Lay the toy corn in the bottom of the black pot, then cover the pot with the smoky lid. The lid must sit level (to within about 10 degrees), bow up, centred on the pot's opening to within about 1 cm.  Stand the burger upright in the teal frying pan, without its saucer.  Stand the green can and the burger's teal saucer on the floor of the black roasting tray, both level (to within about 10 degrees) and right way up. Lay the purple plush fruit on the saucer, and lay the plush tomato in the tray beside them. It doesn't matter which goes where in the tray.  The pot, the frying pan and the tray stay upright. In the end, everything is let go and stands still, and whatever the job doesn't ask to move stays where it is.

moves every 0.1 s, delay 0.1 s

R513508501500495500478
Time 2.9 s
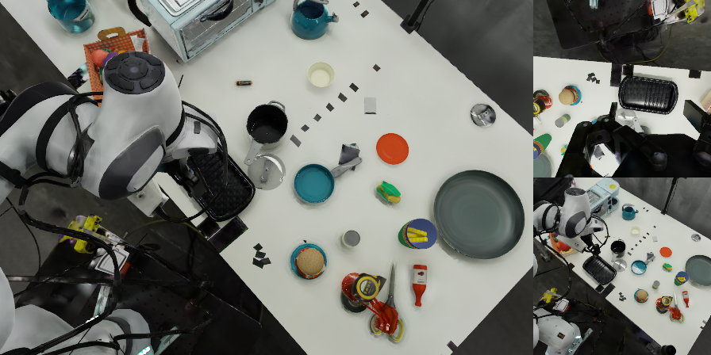C576 R458699297493599486424504565087e402618205

R526515502500491500478
R527516503500491499481
R535520503499489499491
R540522504499487499500
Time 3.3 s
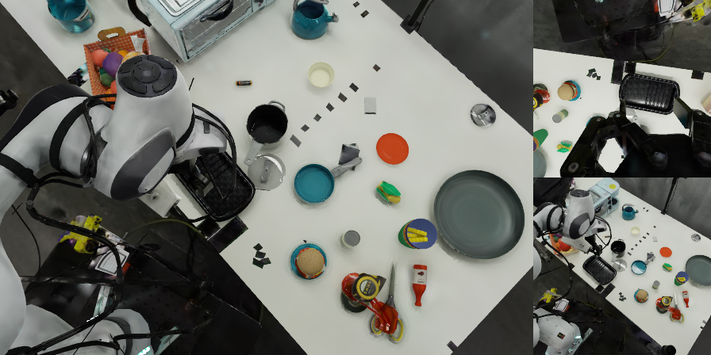C576 R463702298494599486420504560066e404618206

R546524505499485498500
R537518504499489499500
R538518505499488499500
R541517506499487498500
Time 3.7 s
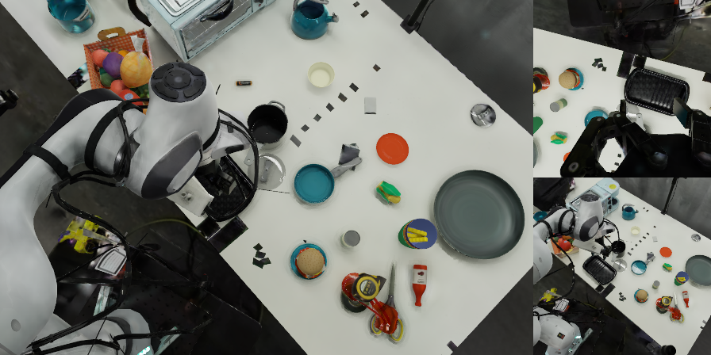C576 R472709298496599485414504550066e408617211

R547519507499485498500
R540514506499488498500
R542516506499488499500
R544517507499486499500
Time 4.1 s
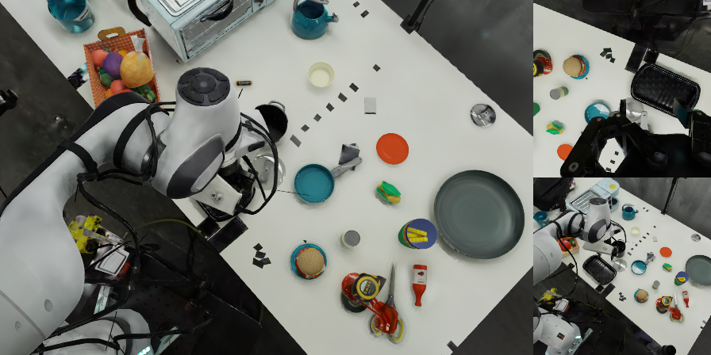C576 R482715299499599484408505539066e413617217

R549519507499485498500
R541515506499488498500
R542517507499488498500
R545518507499486498500
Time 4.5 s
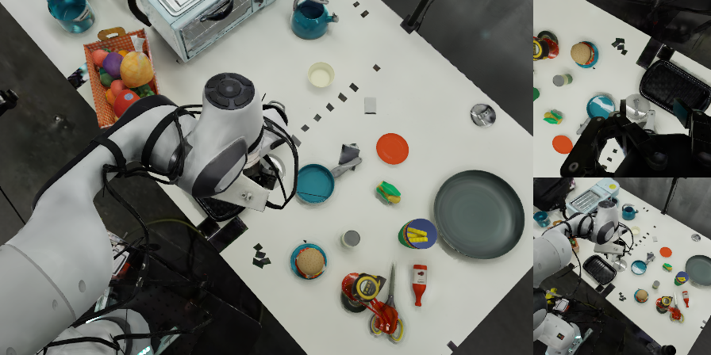C576 R492720300501599484404506528066e418618222

R550520508499484498500
R542515506499488499500
R543517506499488499500
R545518507499487498500
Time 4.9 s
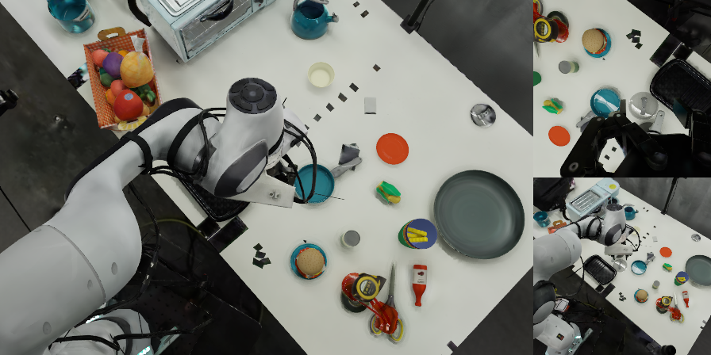C576 R502727301504599484401506515066e424619229

R550520507499485498500
R542516506499488498500
R543517506499487498500
R546518507499486498500
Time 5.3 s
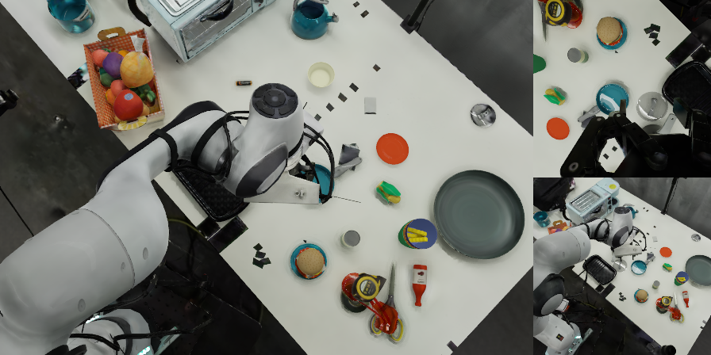C576 R511732302506599484400507504066e429621234

R550520507499484498500
R543516506499488498500
R544518506498488498500
R546519507498486498500
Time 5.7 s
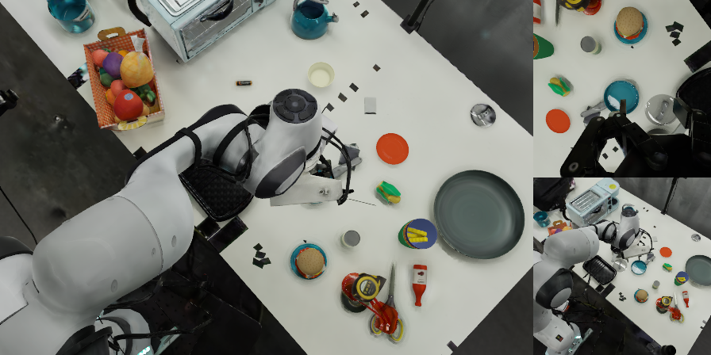C576 R521738303508598485401507491066e434624239

R551521508499484497500
R543517506499488498500
R545518506499488498500
R547519507499486498500
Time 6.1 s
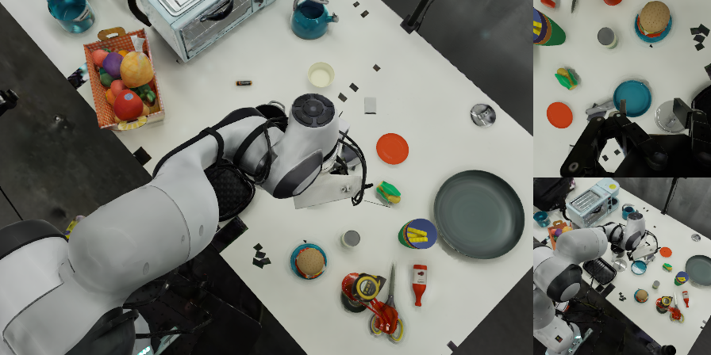C576 R531744304511598485402508479066e440629244

R552521508499484498500
R543517507500488498500
R544519507500488498500
R545520509500486498500
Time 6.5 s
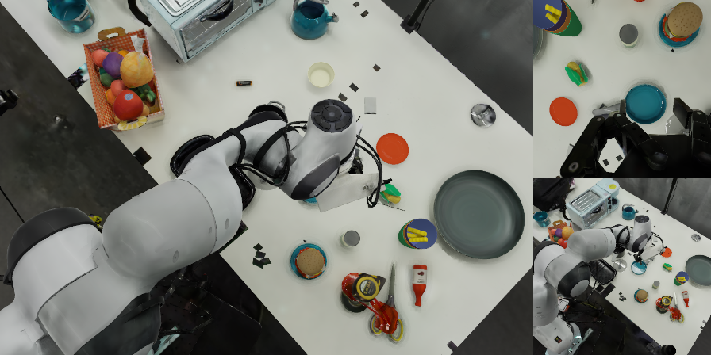C576 R543750304514598486406508466066e448634249

R549521510500484498500
R541517509500488499500
R543519510500488499500
R545520511501487499500
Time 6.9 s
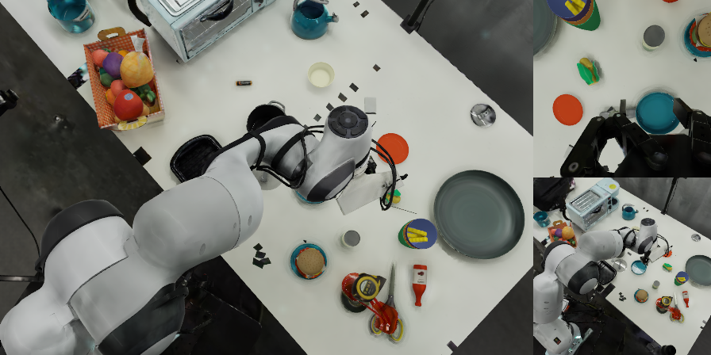C576 R552755305516598486411509456066e453639252

R550522512501485498500
R541518510501488499500
R543520510501488499500
R544520511501487499500
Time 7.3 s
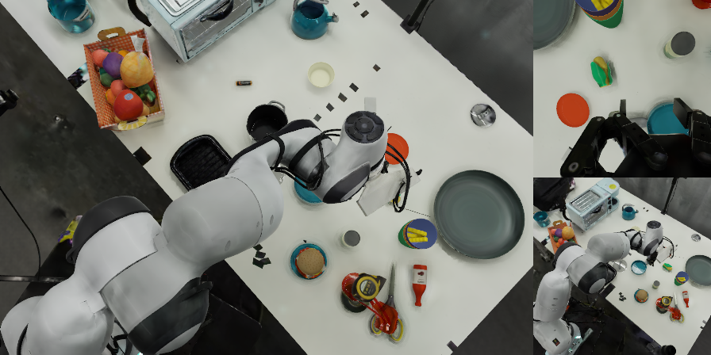C576 R562761305518598488417509445066e460646254

R545519512501487498500
R536515510502490499500
R533513509502491499500
R530511509502492499500
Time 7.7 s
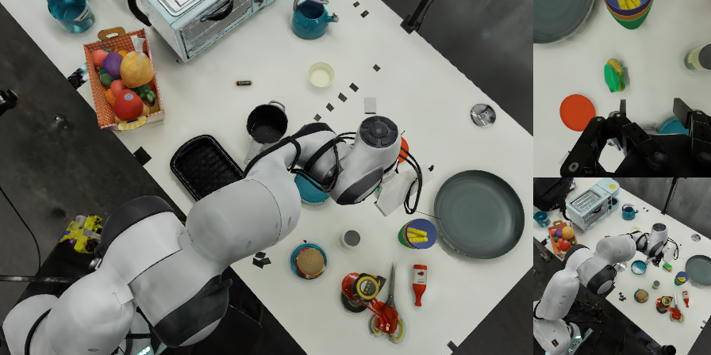C576 R570767306519598489423508437066e466654255

R529509509502492499500
R526508509502493499500
R523507508501494499500
R520506507501495499500
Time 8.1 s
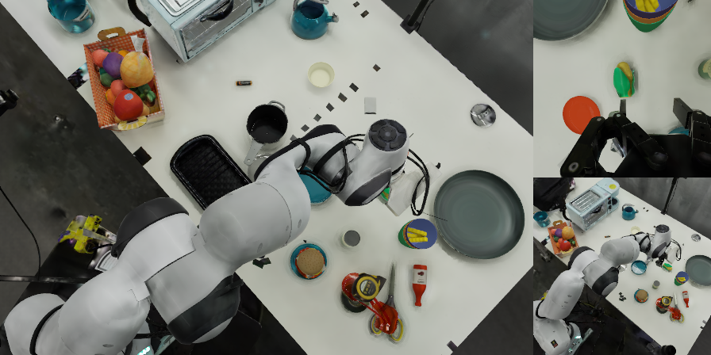C576 R576769307520597491427509432066e469659255

R519505507501495499500
R518504506501495499500
R518504505501496499500
R517504504501496500500
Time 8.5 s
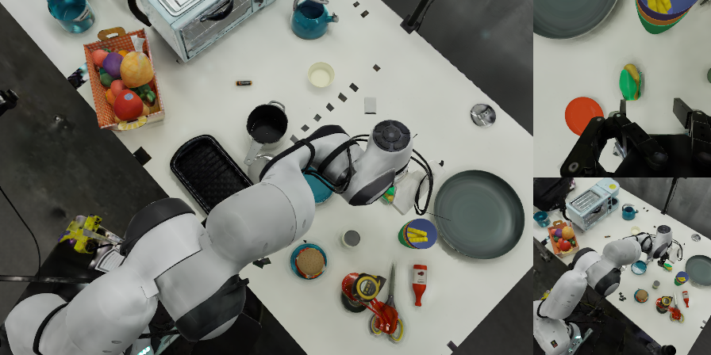C576 R579771308521597491430509429066e471662256

R514502504501497500500
R512501503
R509500503
R507499503
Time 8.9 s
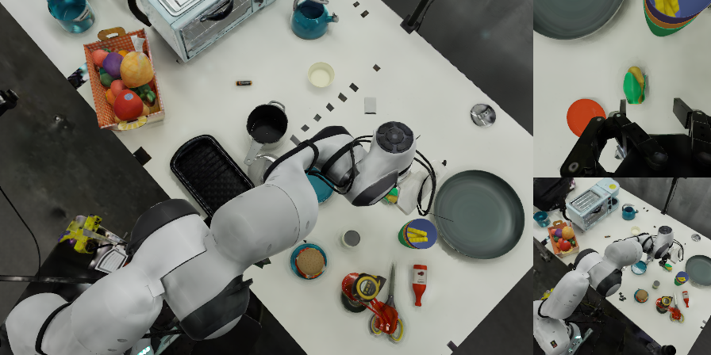C576 R581772309522597492431510428066e473664256

R506498503
R506498502
R506499501
R504500500
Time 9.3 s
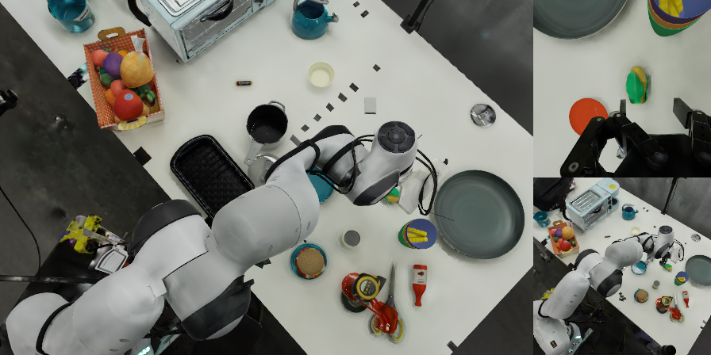C576 R582772309522597493432510427066e473665255

R502500500
hold
hold
hold
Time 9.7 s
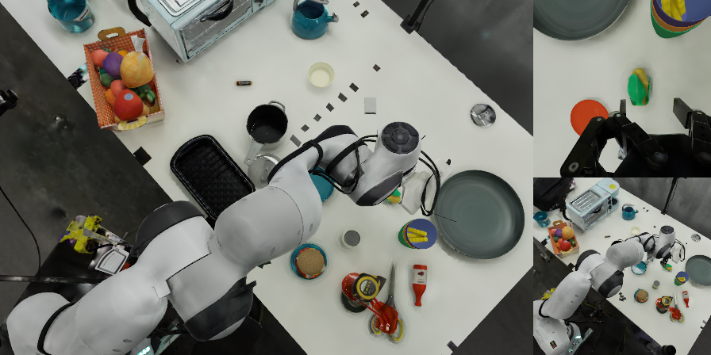C576 R583772309522597493432510427066e474666255

hold
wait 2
R504511498505499500500
R508523498509498500500
R511533498512498500500
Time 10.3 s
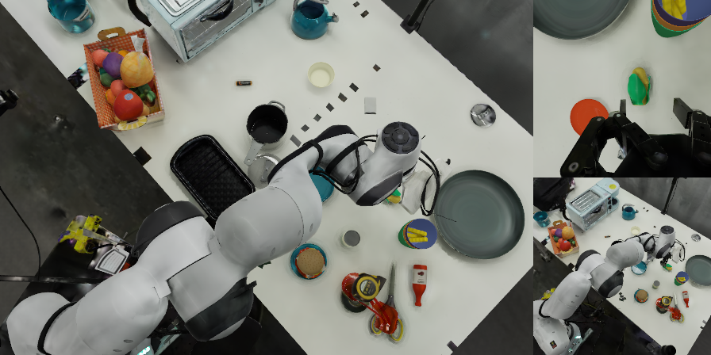C576 R583773309521598494433510427066e475667255

R512537499513499500500
R509534502513499500500
R507528506510500499500
R505521508507500499500
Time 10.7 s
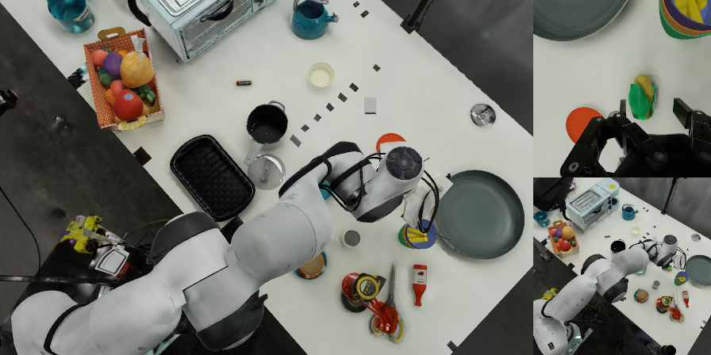C576 R587784307520598504434517427066e479672251

R504515509505500499500
R505512510504500499500
R505509509504500499500
R506509508504501499500
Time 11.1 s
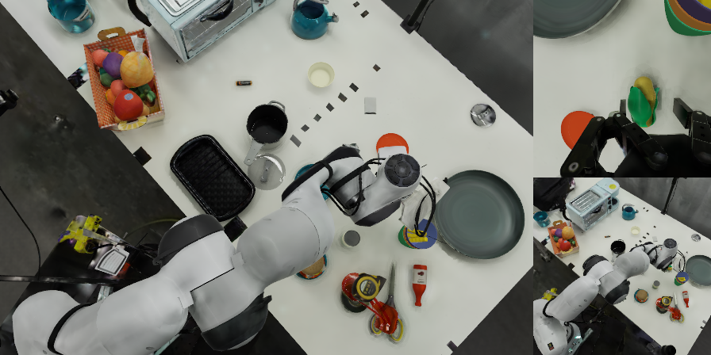C576 R587788308520598505434517427066e480675251

R506509508504501499500
R505510508504501499500
R505510507504500499500
R504507507504500499500
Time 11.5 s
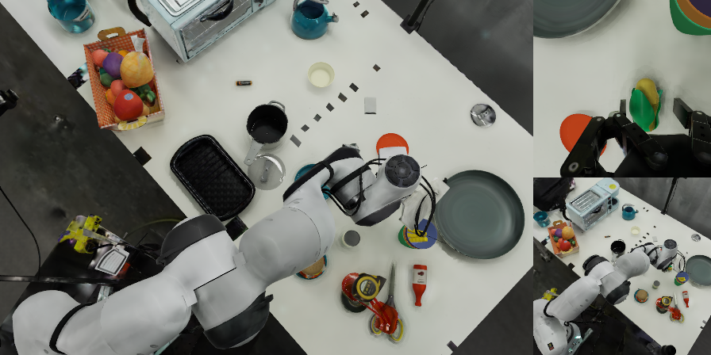C576 R587790308520598505434517427066e481677251

R504504507504500499500
R504502506504501499500
R503501506504501499500
R503501506504501499500
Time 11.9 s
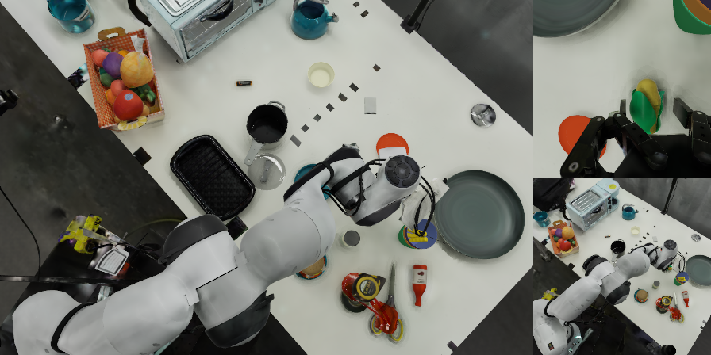C576 R588791309520598506434518427066e481679251

R502502505503500499500
R501502503
hold
hold
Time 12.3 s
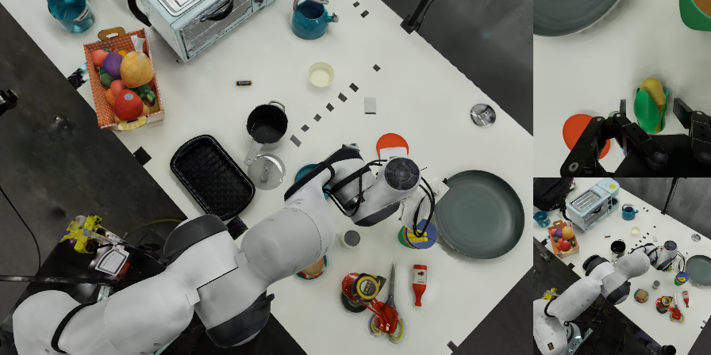C576 R588792310521597508434520428066e481679251

hold
hold
hold
R500499499500500500460
R500499499500500500460
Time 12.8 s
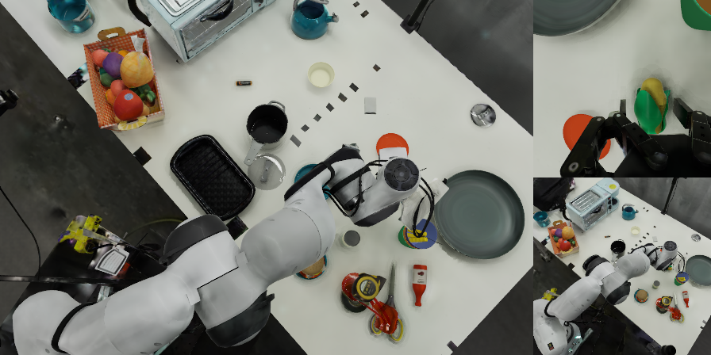C576 R588792310521597508434521428064e481679251

R500499499500500500460
R499499500500500500460
R499499500500500500460
R499500500500500500460
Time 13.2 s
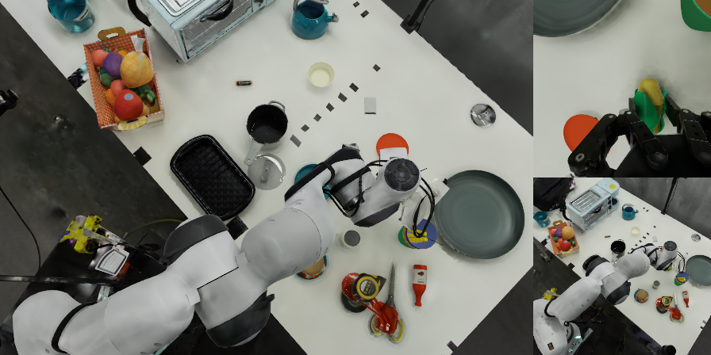C576 R589792310521597508434521428044e481679251

R499500500500500500460
R499500500500500500460
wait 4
R496484498
R493468497
R476457506499504501490
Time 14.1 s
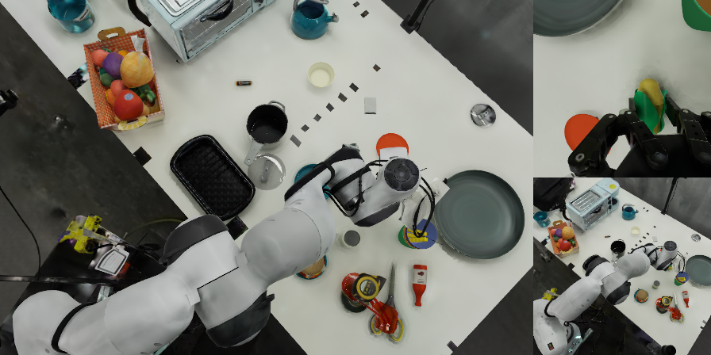C576 R589791310522597509434521428044e481678251

R459452514499508503490
R447461519499511505490
R441471520498512506490
R441481516497513506490
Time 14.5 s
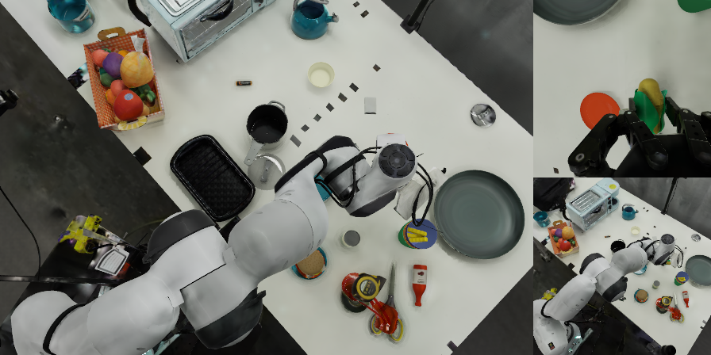C576 R582779317522597510431523432044e477669252

R455489505496511505490
R458490503496511505490
R458489503496512505490
R455487507497514505490
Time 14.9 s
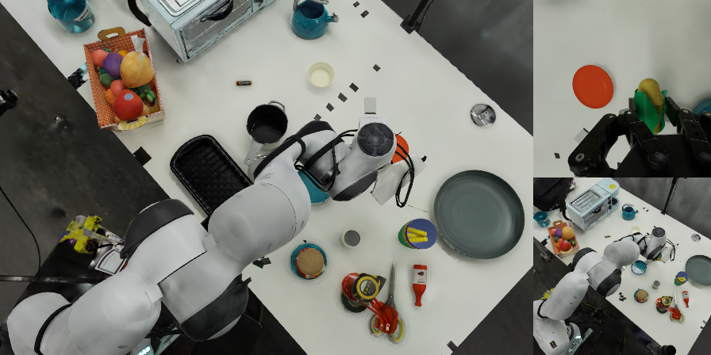C576 R569776324519598509424520438044e471662256

R462488505497511504490
R461487506496511504490
R459487507496512504490
R456486509496514505490
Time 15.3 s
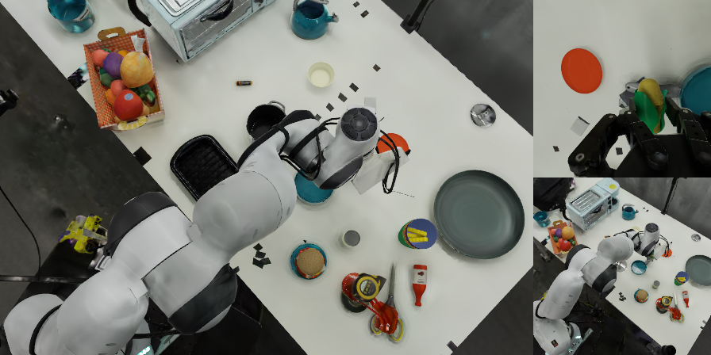C576 R559774330516598507418517445044e467657258

R463487506497511504490
R463487506497511504490
R462487506497512504490
R458486508496514504490
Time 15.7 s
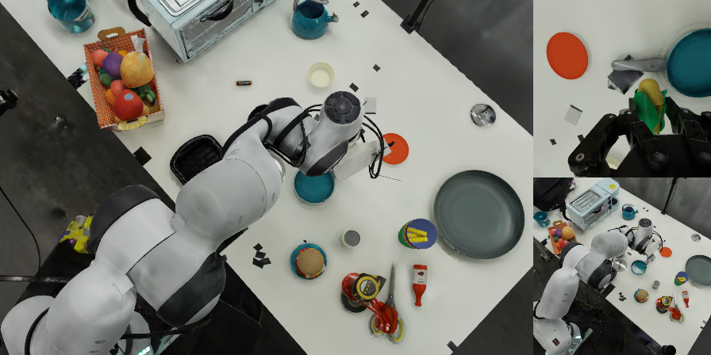C576 R549772336513599506413514453044e462654260

R465488505496512503490
R463487507496512503490
R462487507497512503490
R459486509497513504490
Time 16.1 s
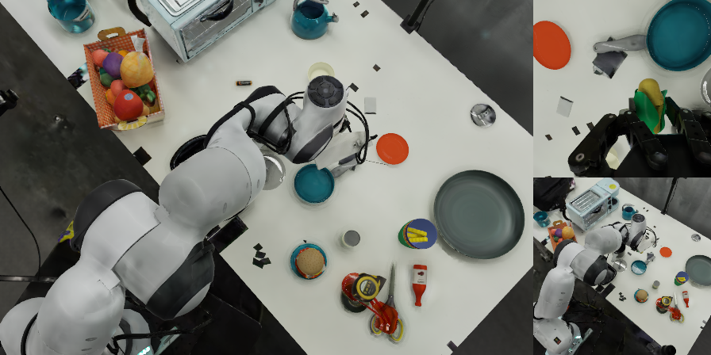C576 R538770342511599505409511461044e458652262

R466487505497511503490
R465487506496511503490
R463486507496512504490
R459486509496514504490
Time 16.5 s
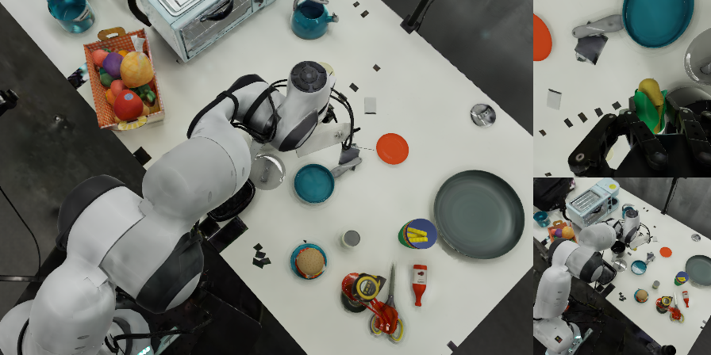C576 R528768348508600504405509469044e454650264

R467488506497511503490
R466488507497511503490
R466488506497512503490
R465488506496512503490
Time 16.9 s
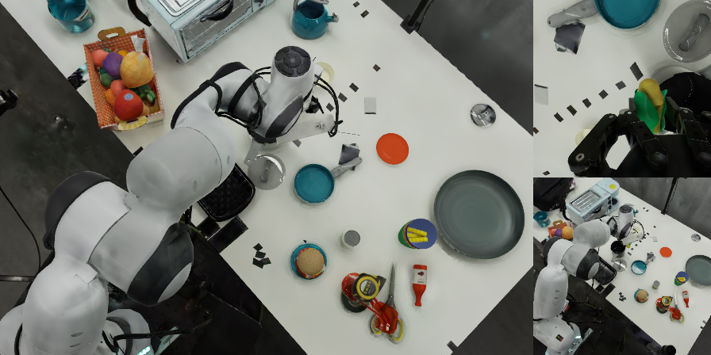C576 R518766354505600503403505478044e450648266

R472489503496510502490
R475491502497509502490
R479492500497508502490
R481494498497508502490
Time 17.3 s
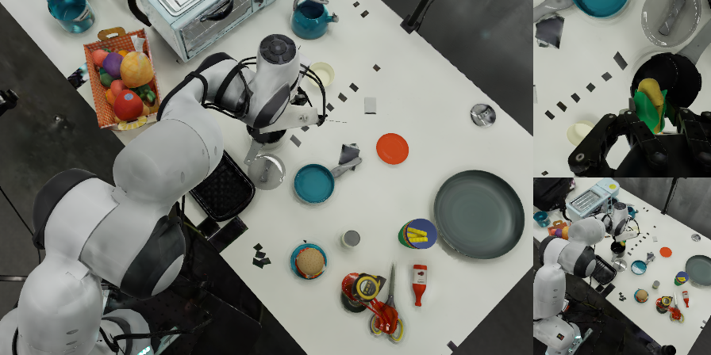C576 R510764358503600503401503485044e447647267

R482494498497507502490
R484494497497507502490
R487494495496505501490
R489496494496505501490
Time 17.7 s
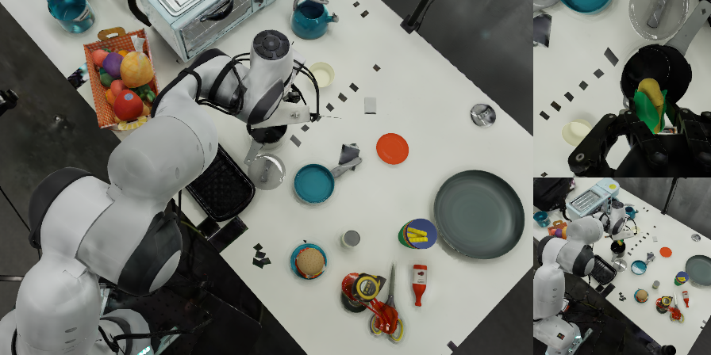C576 R506764360502600503401502489044e446647268

R491498494497505501490
R491500494497506501490
R491502495497506502490
R492501495497505501490
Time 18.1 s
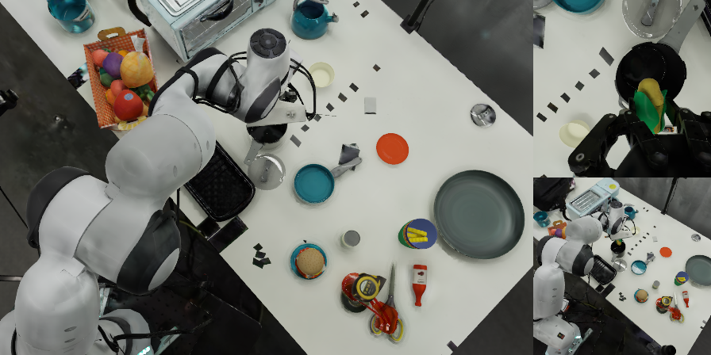C576 R504765361501600503400501492044e445647268

R494500495497504501490
R496500495497503501490
R497499494497503500490
R497499494497503500490
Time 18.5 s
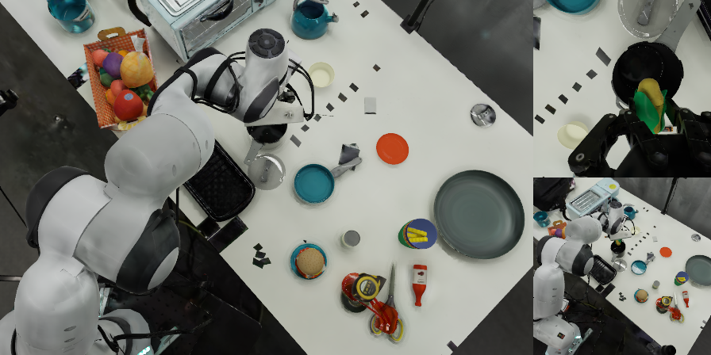C576 R503765361500600503400500493044e445647268

R497499494497503500490
R498499494497502500490
R500498495
R501498497
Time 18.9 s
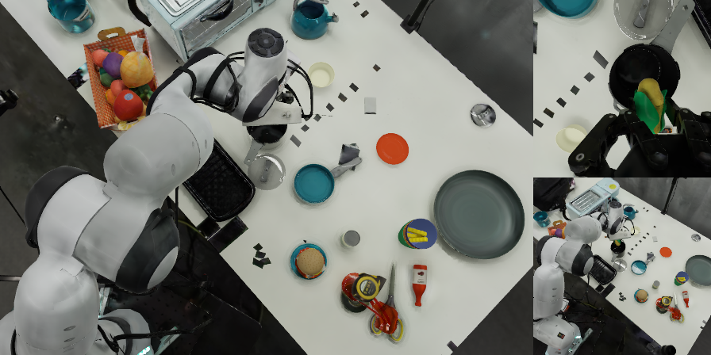C576 R501766360499600501400499495044e445647269

R502497498
R502497499
R502497500
R501498500
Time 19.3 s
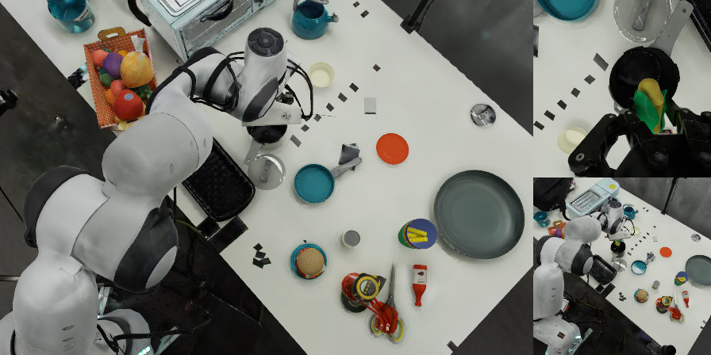C576 R502765360500600500400500496044e444647269

hold
hold
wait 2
R502510491
R502519483
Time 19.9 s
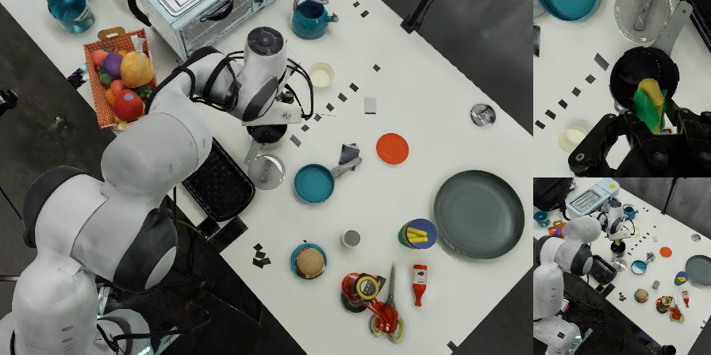C576 R502765359500600500400500495044e444647269

R501531483
R502537487
R502537494
R503534499
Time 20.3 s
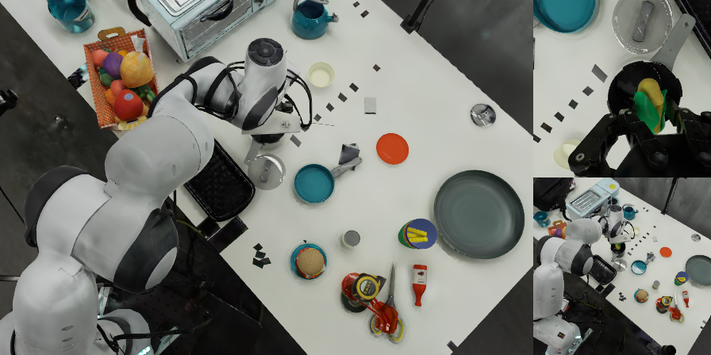C576 R501771355499600497400499496044e445647269

R504529502503499499490
R505525503503499499490
R505521504503499499490
R505517504503499500490
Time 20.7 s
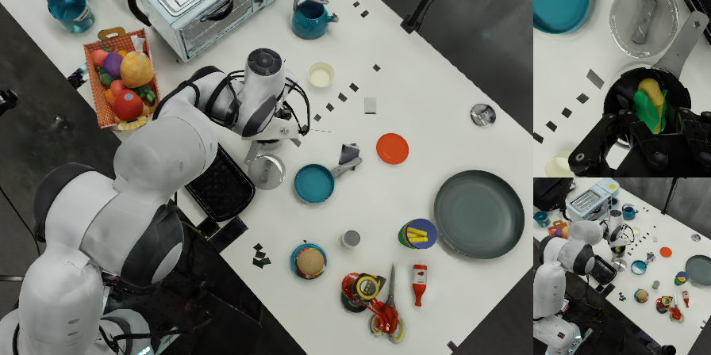C576 R501778354500600497400499496044e446650271

R505516504503499500490
R505515504503499500490
R506516505503499499490
R506516506503499499490
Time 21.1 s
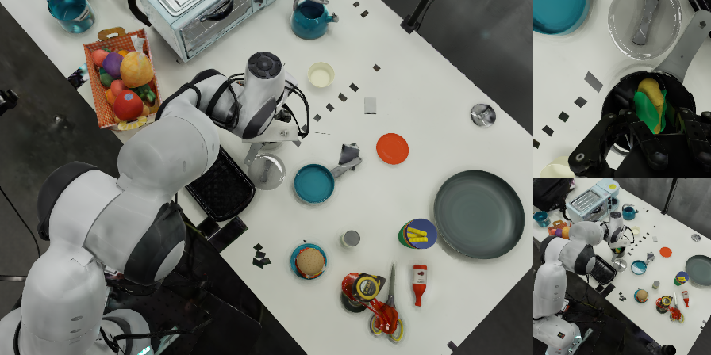C576 R501781353499600497400499496044e446651271

R506514506503499499490
R505511506503499499490
R506509506503499500490
R506507506503499500490
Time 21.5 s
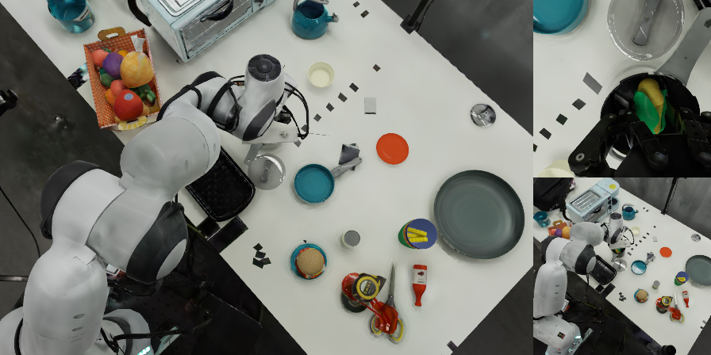C576 R501783353500600497400499496044e447652272

R506507506503500500490
R505507506503499500490
R505507506503499500490
R503505505
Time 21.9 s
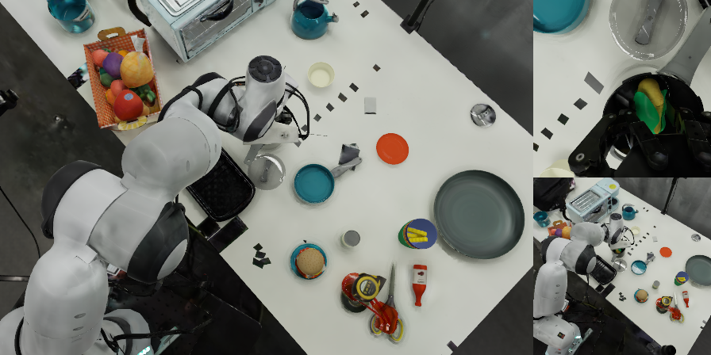C576 R502784354500600498400500496044e447653272

R501503504
R500500503
R499499502
R499498501
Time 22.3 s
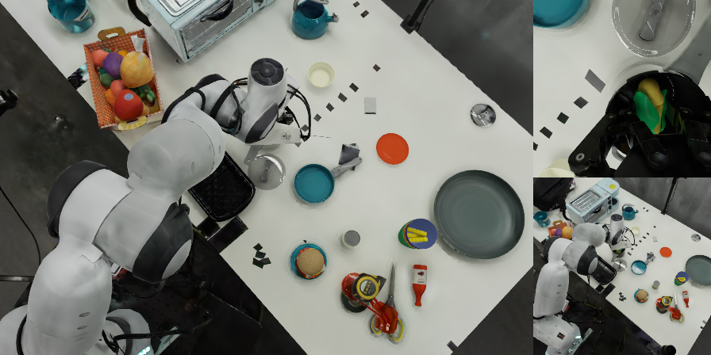C576 R502785355500600500400500495044e448654272

hold
hold
hold
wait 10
R499500499500501500514
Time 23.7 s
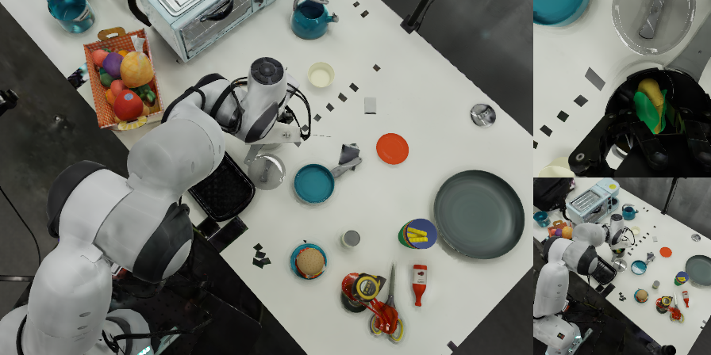C576 R502785355500600500400500495043e448654272

R499500499500501500511
R499500499500501500511
R499500499500501500506
hold
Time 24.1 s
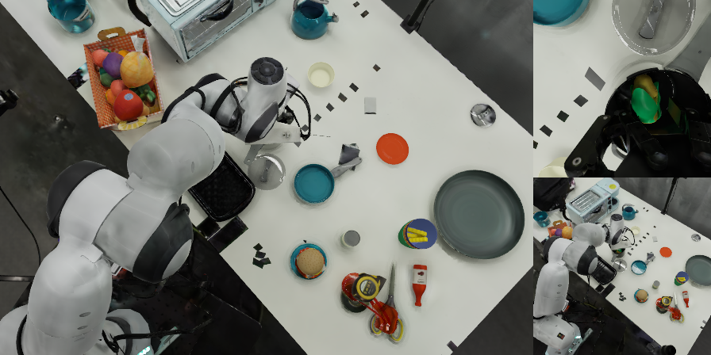C576 R502785355500600500400500495055e448654272

hold
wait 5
R499482500
R499465500
R500445491502503501500
